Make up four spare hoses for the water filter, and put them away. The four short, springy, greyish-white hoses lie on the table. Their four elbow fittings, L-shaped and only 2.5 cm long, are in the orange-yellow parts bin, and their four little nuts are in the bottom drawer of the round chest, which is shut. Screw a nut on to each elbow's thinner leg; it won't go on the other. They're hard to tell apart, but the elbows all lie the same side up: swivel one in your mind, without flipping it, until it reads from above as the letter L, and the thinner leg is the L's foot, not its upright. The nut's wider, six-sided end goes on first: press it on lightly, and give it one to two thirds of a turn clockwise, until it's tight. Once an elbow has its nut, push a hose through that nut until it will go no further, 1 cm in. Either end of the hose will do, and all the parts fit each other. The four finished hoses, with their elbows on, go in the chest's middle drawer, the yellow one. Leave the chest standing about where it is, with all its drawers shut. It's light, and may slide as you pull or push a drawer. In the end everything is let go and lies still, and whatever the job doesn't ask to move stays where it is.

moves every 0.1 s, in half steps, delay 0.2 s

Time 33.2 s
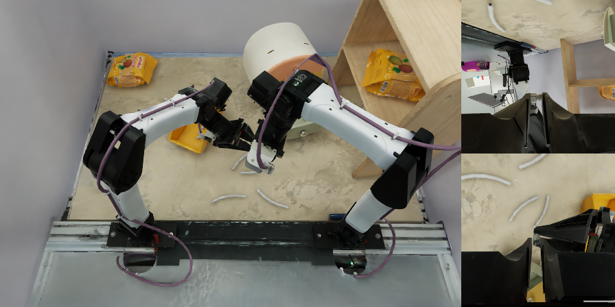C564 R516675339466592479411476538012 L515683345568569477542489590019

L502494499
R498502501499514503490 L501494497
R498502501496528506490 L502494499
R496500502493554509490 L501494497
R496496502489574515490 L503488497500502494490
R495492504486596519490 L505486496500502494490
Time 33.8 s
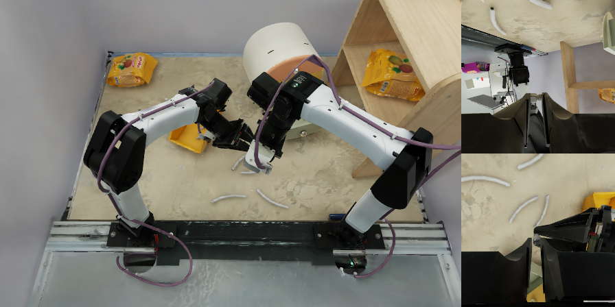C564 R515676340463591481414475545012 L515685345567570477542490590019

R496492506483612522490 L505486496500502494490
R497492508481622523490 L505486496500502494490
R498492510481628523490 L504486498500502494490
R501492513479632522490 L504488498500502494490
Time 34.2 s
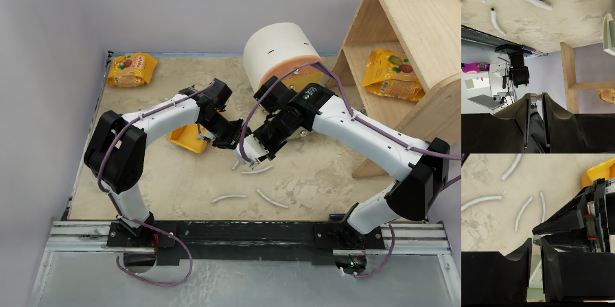C564 R514676340449586496445471578012 L515684345567570477542490590019

R502494514479634524490 L504490498
R503496514478636524490 L504490498
R503498514478636526490 L502492499
R506498515479636528490 L502492499
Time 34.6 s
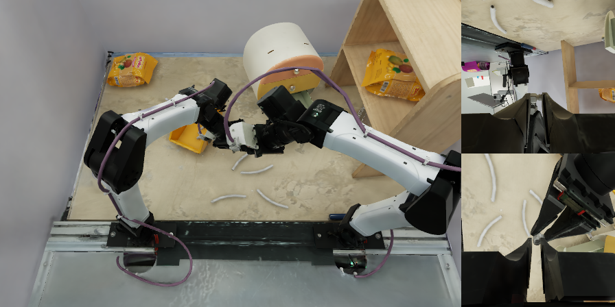C564 R514675341446581521499474597012 L515684345568569476542490590019

R508500514480636530490 L502492499
R511500511482636529490 L502492499
R511500511482636529490 L501494502
R510502509482634529490 L501496502
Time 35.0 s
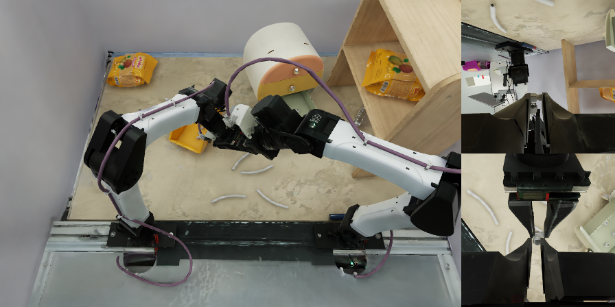C564 R514675343457578545556484581012 L515684345568569475542490590019

R512500508482634529490 L501496502
R512500504483632531490 L503496501
R513502501484632530490 L501496502
R514502498484634530490 L501496502
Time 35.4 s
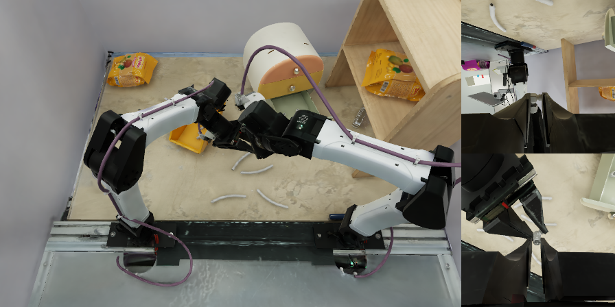C564 R515675344481579558593496536012 L515683345569568476543489590019

R514502497486634529490
R515504494486634529490
R514504492489634531490
R511502491491622530490
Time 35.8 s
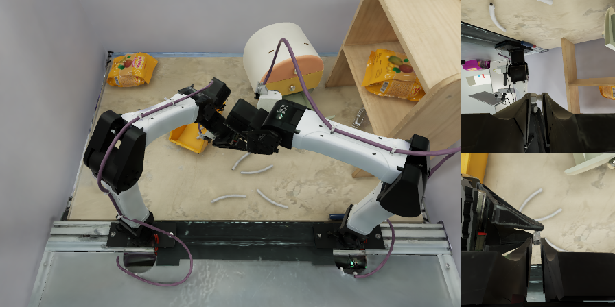C564 R516675345507583556597506478012 L515683345569568476543489590019

R510502492492610527490
R504502490494578522490
R501500493496554517490
R500500496499534513490
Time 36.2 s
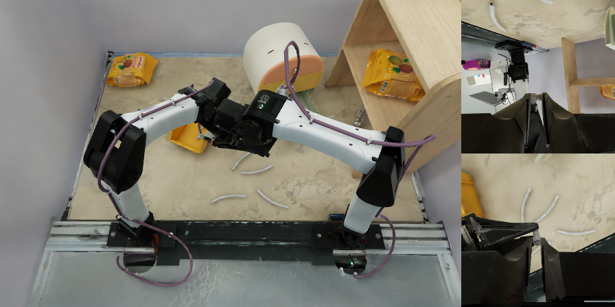C564 R517675344525585546576512437013 L515683345569568475543489590019

R497500497498524512490
R495500498499518509490 L500500504
R495500498499516509490 L500498504
R496500500499514507490 L500500504
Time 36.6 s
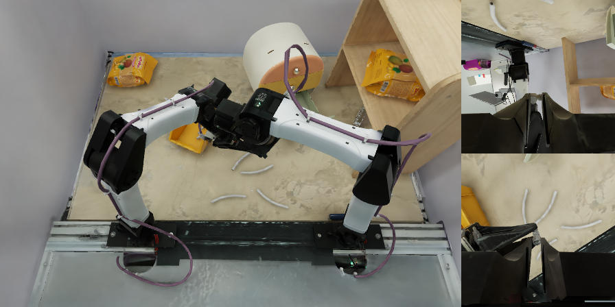C564 R518675344526586544570514430013 L515683345569568475543489590019

R496500500500510504490 L500500504
R494500500500506504490 L500500504
R496500502 L500502504
L500502504
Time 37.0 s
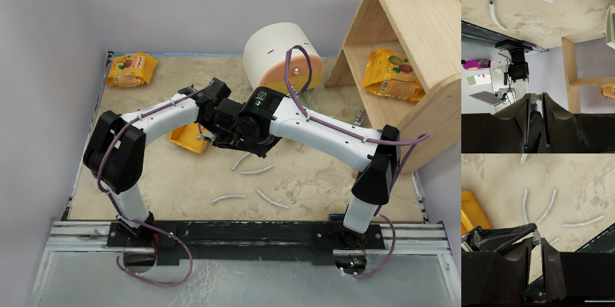C564 R518675343527587542565516425014 L515683345569568475543489590019

hold
hold
R497500499500496500514
R497500499500496500513
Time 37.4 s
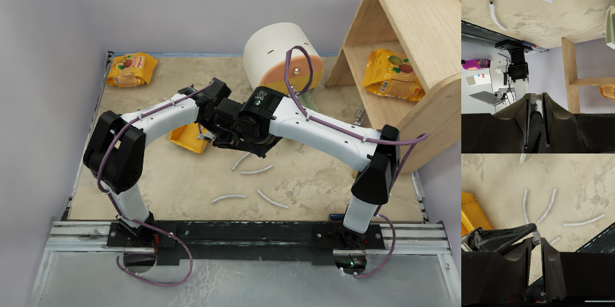C564 R518675343527587542564516425014 L515683345569568475542489590019

R497500499500496500511
R498496501502492499500 L497512499
R497496499501492497500 L497518499
R497496499503492497500 L497518499
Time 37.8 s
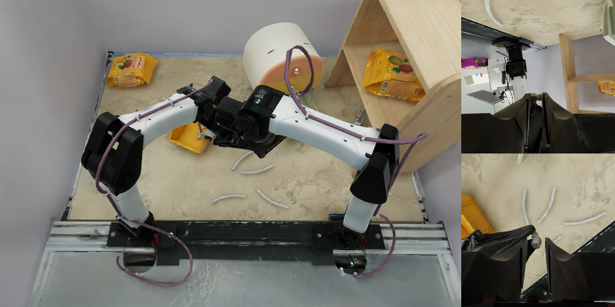C564 R518676344528588539561516422026 L516681345571567477541488590019

R499496498501492497500 L497518499
R497496499501492497500 L497518499
R505474496501490497500 L496518500
R510452494499488498500 L496516500
R526452506488470498500 L474530500503498518490
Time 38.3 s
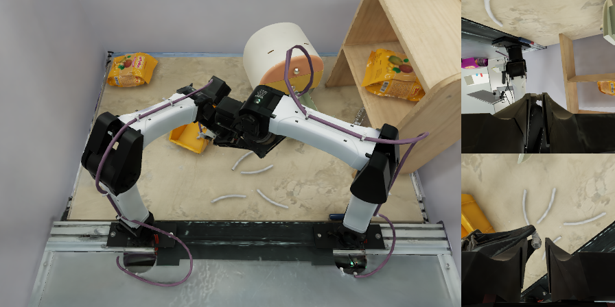C564 R518676344527588540563515424026 L516681345571567477541488590019

R540454518478454498500 L452542498507494534490
R571472536465430493500 L405570496517488562490
R589472552458412493500 L363590494525482587490
R592474560461392501500 L323604491534478607490
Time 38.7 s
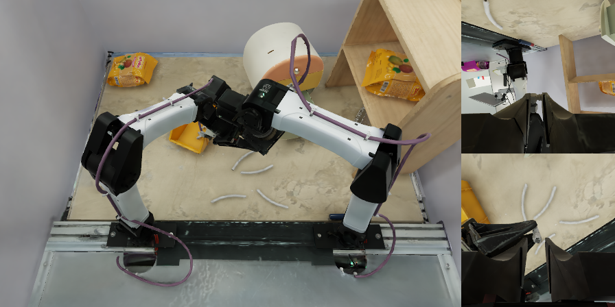C564 R520674346522591535576506435025 L514683346567572480542486590019

R587478559465376504500 L295618485535478622490
R575486562477366512500 L277632484537480632490
R567490568488360518500 L270636482539482636490
R558502578502360521500 L281628482536488630490
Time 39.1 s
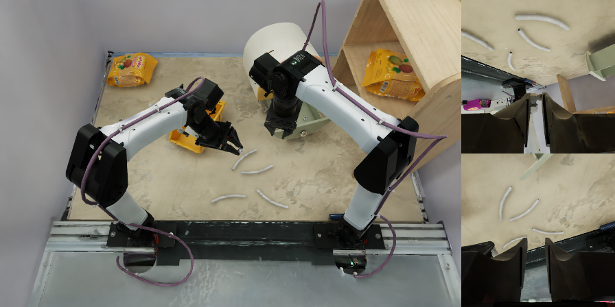C564 R533674355511597521595496470025 L498690347539592500539483591019

R554514584511360521500 L295610485534492620490
R548530590523362519500 L341596492523494597490
R542542595532362519500 L379588496510496576490
R536550602544366517500 L414572496501496556490
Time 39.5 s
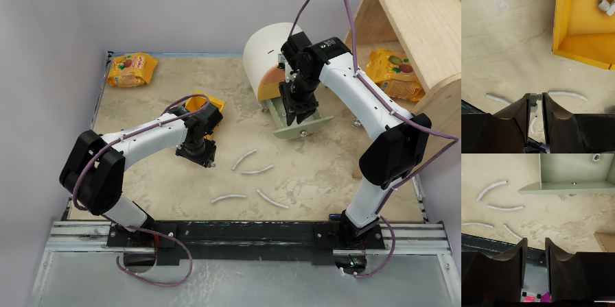C564 R544676367485597517592507539025 L473708345486597518544490589019

R531550611553370517500 L429562490496496543490
R526548615565378516500 L437538483497496534490
R520546617571384516500 L440524479498496531490
R515552604564400515500 L441520477497498529490
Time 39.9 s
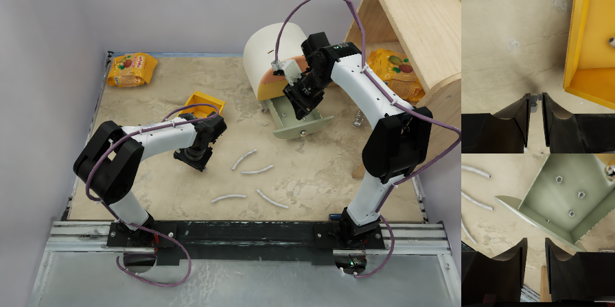C564 R551686381466592518552502585025 L470716348474595519544494590019

R509554596555414514500 L441518477497498529490
R502560568534440510500 L440518475496498528519
R500562541516464507500 L440518475494498528519
R499538518507482506500 L447516476495498526518
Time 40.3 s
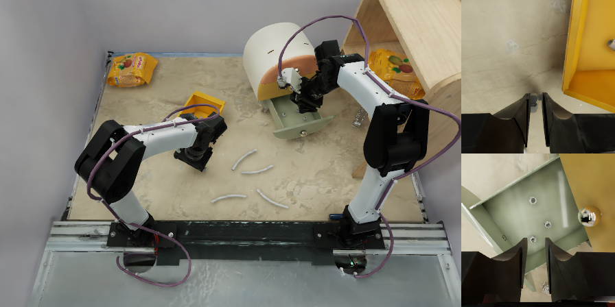C564 R554697394453585522512482598025 L469717348473594519544494590019

R499512509503492507500 L459508484498498520500
R502494504503498507500 L467492488502500514500
R503488503501500508500 L483472496506500504500
R504490500500502506500 L496440517514506492500
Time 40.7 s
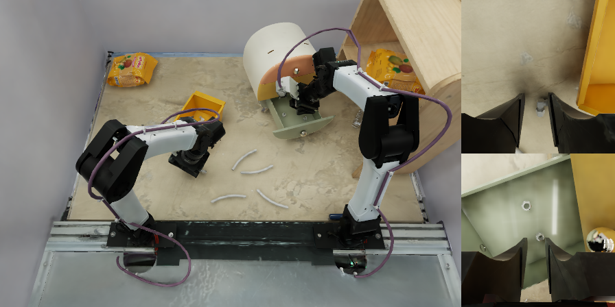C564 R553703396451585519502479598025 L463719345464592517543500590036

R506490500499504507500 L502414532518510486500
R506492500498504505500 L500394578520526485500
R506492500 L497386618517542489500
R504492498 L507406664517552493500
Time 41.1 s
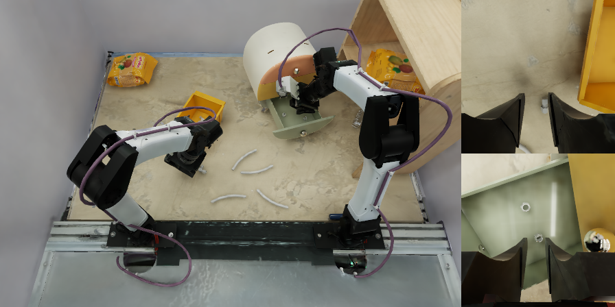C564 R553703396449584519503479598025 L462711346466592522546495589036

R499494498 L518430681516560498500
R499494498 L534474687515562505496
R499494498 L544498692518562506500
R499494498 L549516677516554502500
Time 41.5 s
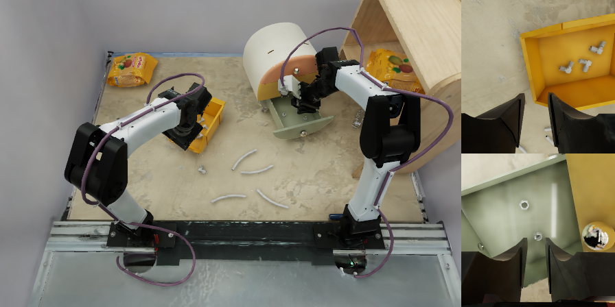C564 R553703396448583519503479598025 L461702369471590532562492578036

R500494500 L547524662517546499500
R500494500 L538534618512532497500
R499494503 L530542583507522495500
R499494503 L525520555508514492500
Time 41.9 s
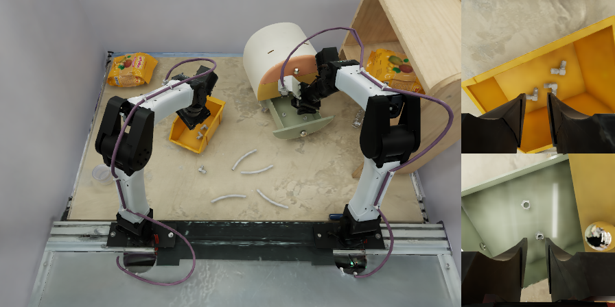C564 R553703396449584518503481598025 L465711388473589536577497564033

R500494504 L522494549511510489500
R500494504 L525472550515508485500
R500494504 L525466550517506484500
R499496503 L524466548515506485500
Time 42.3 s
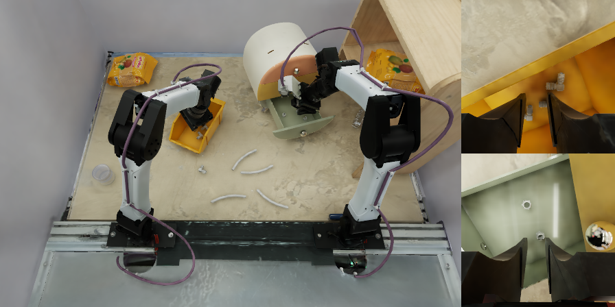C564 R553703396449584519504481598025 L465718389471590534579502561033

L522466547515506485500
L519470542514504488500
L513482527510502492500
L508490510505502496500
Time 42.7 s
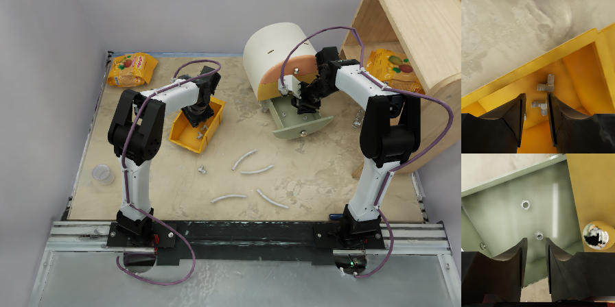C564 R553703396449584519504480598025 L467715394476589538580496560033

L505492502
L502494499
L500494500
L500494500
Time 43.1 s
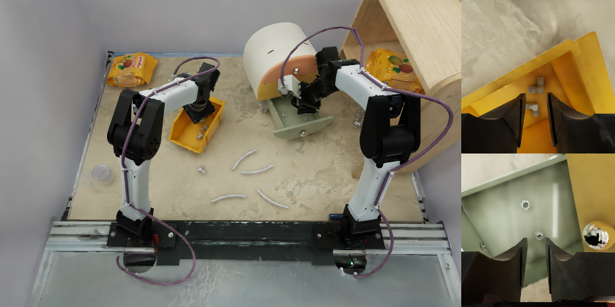C564 R553703396449584519504480598025 L468715395478589540580493559033

L499494498
L499494498
L499494498
L499494498
L500494500
L500496500
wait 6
R500508506504496498500 L500508500
R500516511506492498500 L501516502499504503500
R500522511504492498500 L501522502
R502530510501494497500 L501528502496502502500
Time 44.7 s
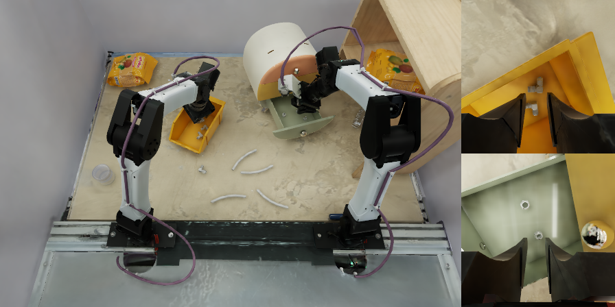C564 R553702396448583520504479598025 L468714395478589540580493559033

R500534506498494496500 L501530502
R500536504497494497500 L501532502
R501540502497494497500 L501534502
R503542501494496496500 L501536502
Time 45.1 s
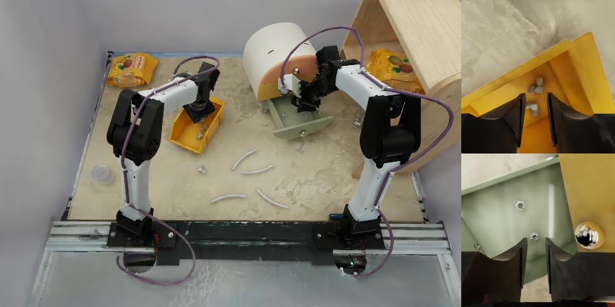C564 R553702398448583521503477597025 L468714395478589541581493559033

R503542501494496496500 L501536502
R501542497492496497500 L500536500494502502500
R503542497492496497500 L499538498494502502500
R501540497494496496500 L499536498494502502500
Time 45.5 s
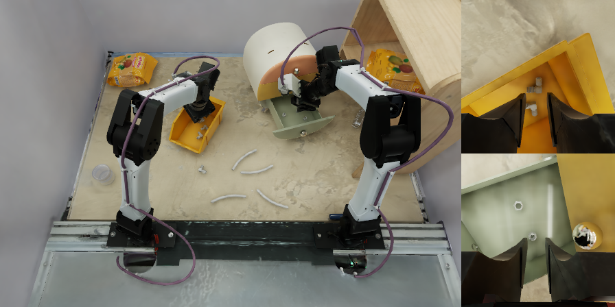C564 R553702398448583522503476597025 L468714396479589541580492559033

R501540497494496496500 L499534498494502502500
R501536497495496498500 L498524496
R503524497 L498512496
R503510497 L499504498
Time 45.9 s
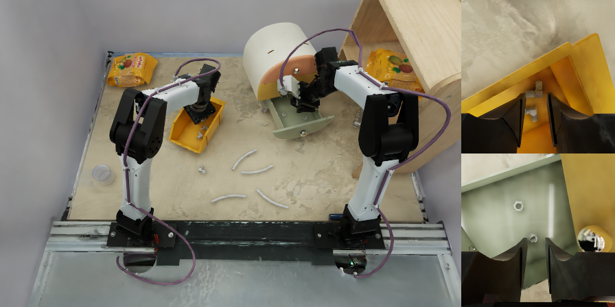C564 R553705398449583520502478597025 L468718396478589540581494559033

R500502496 L500504496
R500502496 L498504496
R500502494 L498504494
R500502494 L498504494
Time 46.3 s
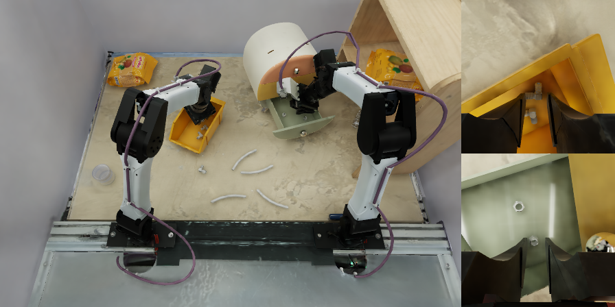C564 R553707399449584519500478598025 L468718396478589540581494558033

R500502494 L500504494
R500502494 L498504494
R500502494 L498504494
R500502494 L498504494
R500502494 L498504496
R500502494 L500504496
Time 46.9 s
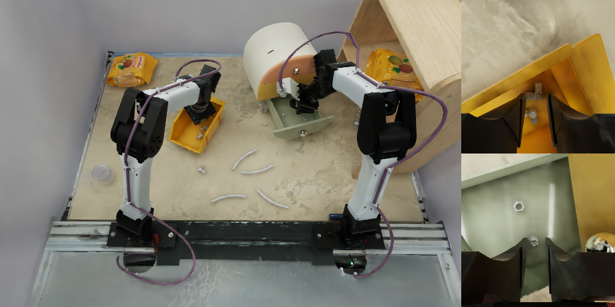C564 R553707399449584520500477597025 L468718396478589540581494558033

R500502494496500500475 L498502496498500501467
R500502494496500500475 L498504496498500501467
R500500496497500499485 L498502496498500501480
R501498497497500499488 L500502496498500501483
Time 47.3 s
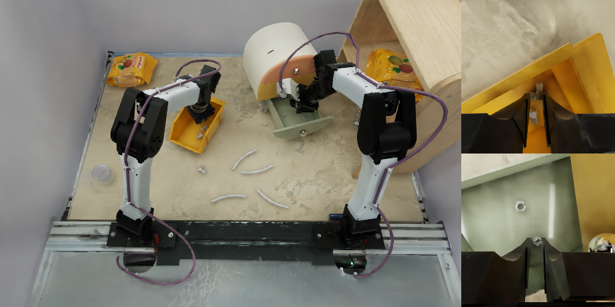C564 R553707398449584519500478597014 L468718396478589540581494558019

R501498497498500501488 L500502496498500501483
R500498500498500501488 L498502496498500501483
R500478496503500501490 L498480496502500499490
R499456492505500502490 L498456496506500498490
R494422485513498505490 L500422494513504495490
R489388485521494509490 L502388490520508490490
R462376461526474515490 L513370490530522483490
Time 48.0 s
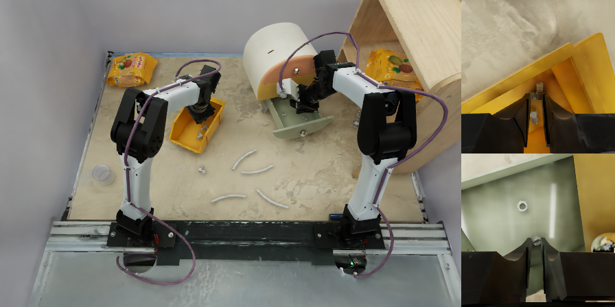C564 R553706396449584517500480598014 L468718395478589539581495558019

R437382437525456520490 L524368490537536478490
R414404406520440522490 L538382476543560474490
R397424382514428523490 L551392470551578470490
R395430370511426526490 L568394461561596470490
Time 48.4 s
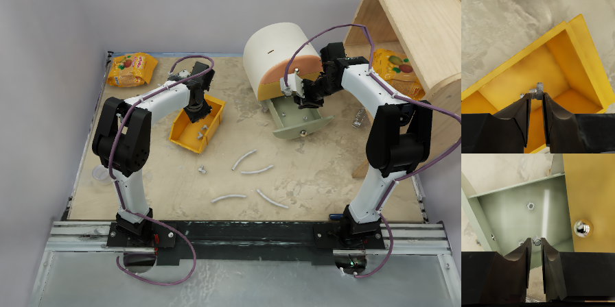C564 R549690389442579518489470595014 L468704389490587549587483546019

R398430369511426528490 L582384464575606467490
R403428365512430530490 L594382461587608469490
R404426362511432532490 L603386455595610469490
R408426361509434533490 L612394447603608472490
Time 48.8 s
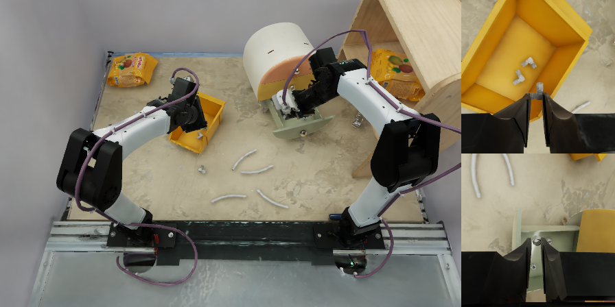C564 R534682370432573498460466585014 L474698376526574561594466501019

R412428359510438535490 L619398436610606474490
R420444375507446532490 L627400424619600473490
R428458389506454530490 L628398417626594470490
R441484431505470524490 L622396419627584467490
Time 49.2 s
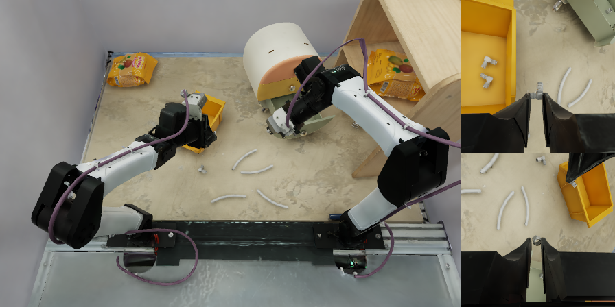C564 R520674350427565478441457568014 L486696362564548560577467445019

R454508463503482518490 L613392423626576465490
R469508489504492516490 L593392442611560465490
R476494504506496515490 L576394453598548466490
R480484508508498514490 L551392477575530467490
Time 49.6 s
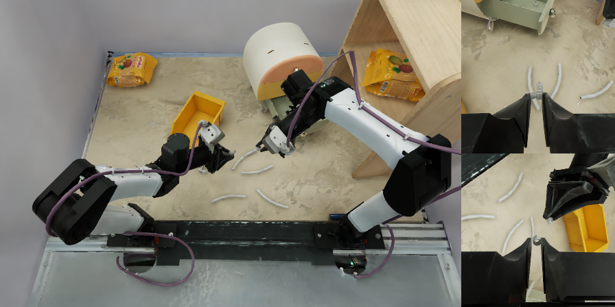C564 R515676340428561467435455561014 L500697347588521543545492411019

R483482505505498513490 L534396493557516470490
R484484502505498511490 L520410501539508475490
R486484502505498511490 L514430498529506481490
R487486501504498509490 L512446497520506485490
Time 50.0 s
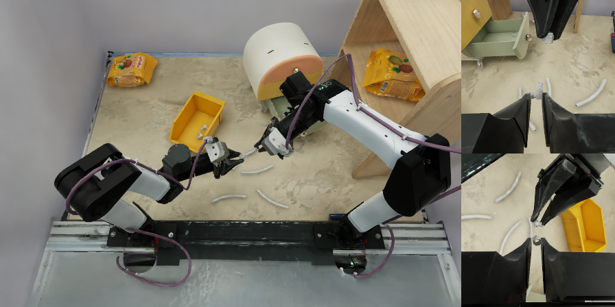C564 R514676341427560468435453560014 L505690344593504536535510407019

R491488499502498506490 L510452498516504487490
R495492498 L508458499514504488490
R499494498 L506466500511502491490
R500494500 L504474500508502494490
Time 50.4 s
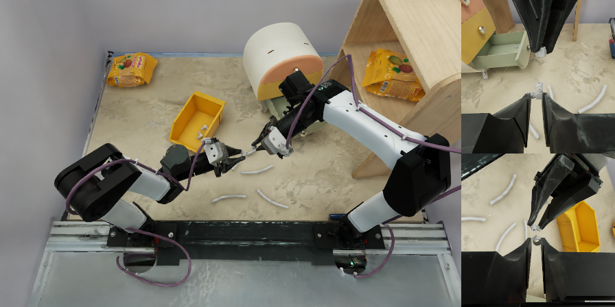C564 R512675341425558468436450559014 L506686344594498534534514407019

L503484501
L502490504
L502496506
L502500506
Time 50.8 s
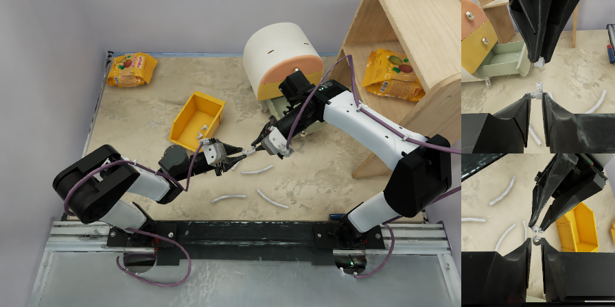C564 R512674341425558468436449558014 L507683344594494533533517407019

L502500506
L502500506
L502502504
L501504502
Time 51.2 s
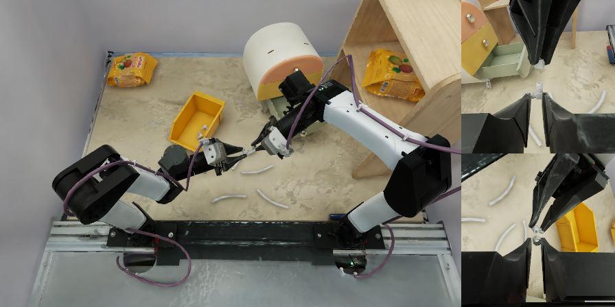C564 R512674341425558468436449558014 L507683344594494533533517407019

L500508500
L498508501
L498506501
L499506503
L500504500
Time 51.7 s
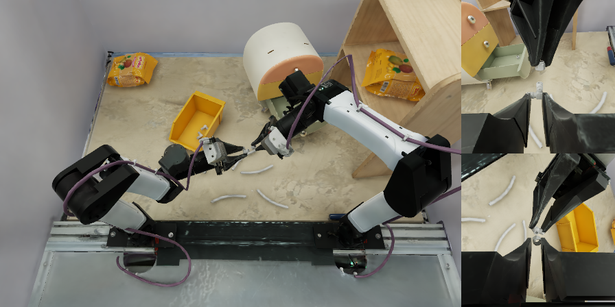C564 R512674341425558469437449558014 L507682344594494533533517407019

hold
hold
hold
hold
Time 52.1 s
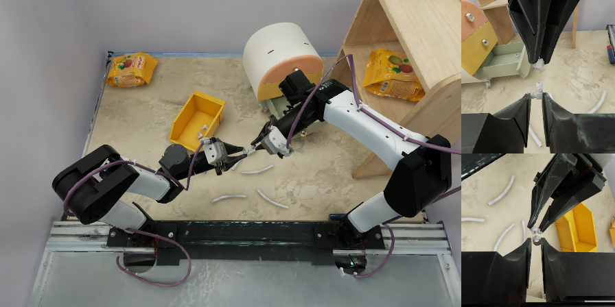C564 R512674341425558469437449558014 L507683344594495533533516407019

R496506500
R492510501
R487518501
R486526502
R486530503
R490536502
R494540500
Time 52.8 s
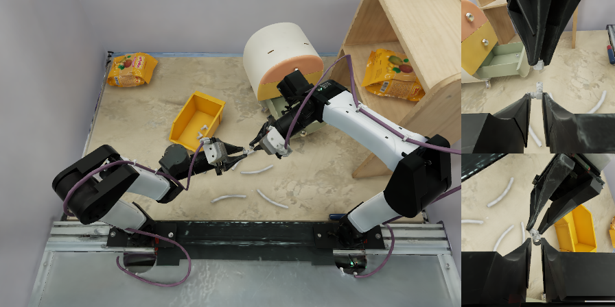C564 R510673341424557469437448558014 L507683344594495533533516407019

R496540500
R496540500
R498542501
R497544499
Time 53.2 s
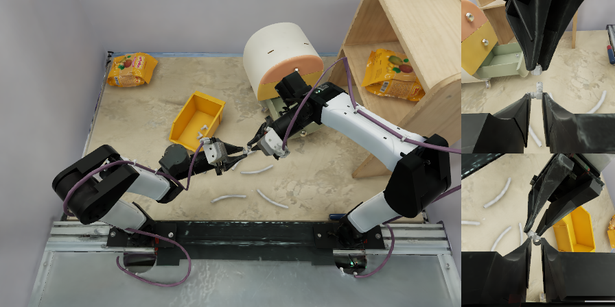C564 R509674341424557469438447558013 L507683344594495533533516407019

R496546500
R496542500
R498540501496502495490
R501536502496502495490
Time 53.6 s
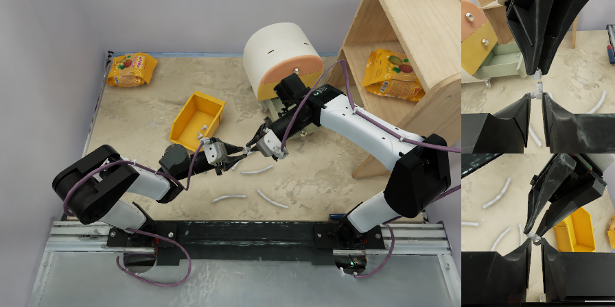C564 R508676341424557469438447558013 L507683344594495533533516407019

R503536501496502495490
R504534498498500494490
R504534498498500494490
R504530498
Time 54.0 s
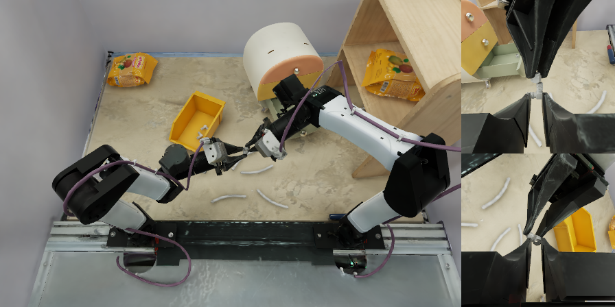C564 R508677341423556469438447558013 L507683344594495533533516407019

R501520502
R501514502 L500492500
R499508503 L501488502
L501490502
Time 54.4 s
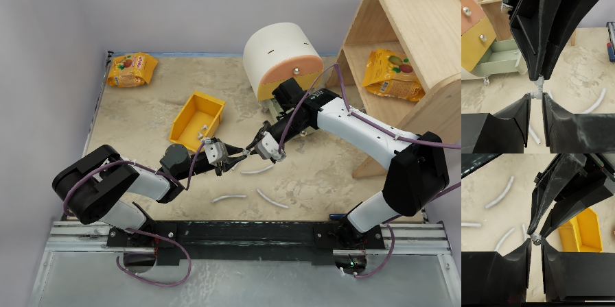C564 R509680341425558469437450559013 L507684344594497533533515407019

L500490500
L500490500
R498500501494512500490 L500490500
R498498501489526500490 L502490499
R497498503477548501490 L502488499
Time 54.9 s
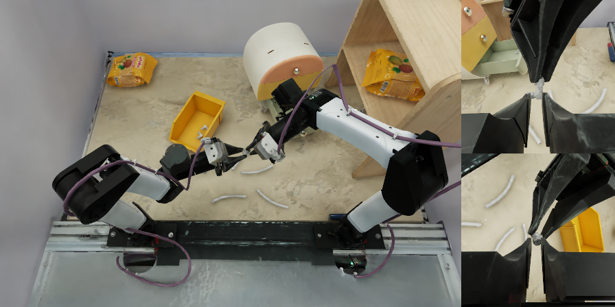C564 R508681341424558469437450560013 L507685344594497533533515407019

R495492504470568501490 L501484497504500494490
R494490507457588500490 L500482500504500494490
R493490509448602500490 L500484500504500494490
R495494513440612501490 L498486501
